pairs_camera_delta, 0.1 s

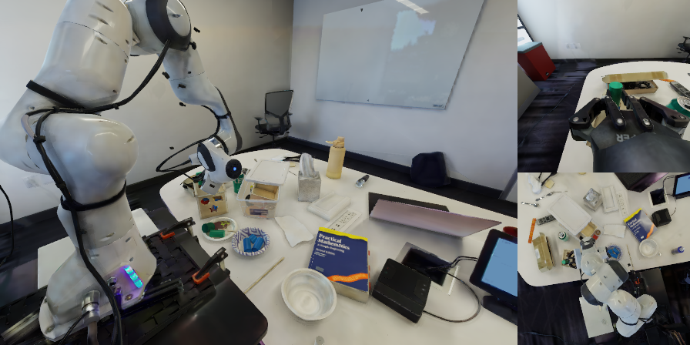R -280 21 1004, -58 9 81, 76 -30 57, 29. Camera 631, -2 -90 -44

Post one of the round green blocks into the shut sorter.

position x=+0 y=+5 z=+2 rotation rx=-0.2 ry=-0.2 rz=-0.2 grip=-29
